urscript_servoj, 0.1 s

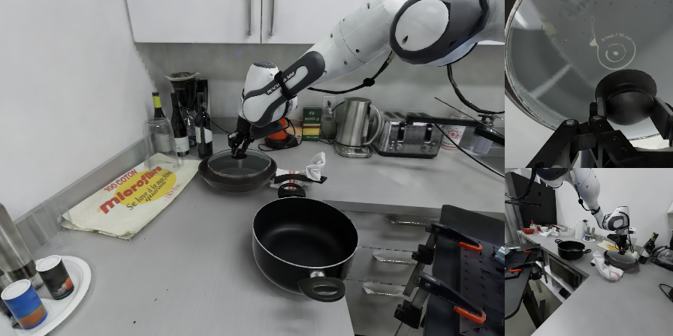R joints -12 63 4 -65 -9 150 6, 841 -131 123, 36 -6 -93, 16 99 0, 47. Camera 273 527 492, 54 -71 -45, -79 -61 1
servoj([-0.2098, 1.1028, 0.0776, -1.1324, -0.1490, 2.6197, 0.0990])
rq_move(119)

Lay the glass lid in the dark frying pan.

servoj([-0.2058, 1.2296, 0.0787, -0.9904, -0.1488, 2.6083, 0.0912])
rq_move(237)
